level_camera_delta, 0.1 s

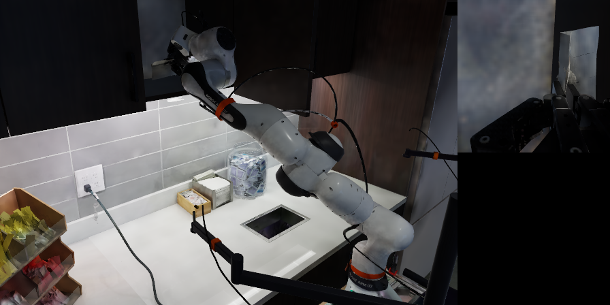R -222 173 1354, -62 28 73, 19 96 -20, 9. Camera 926, 0 36 93, 100 0 0

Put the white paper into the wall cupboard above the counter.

R471511519501496502491
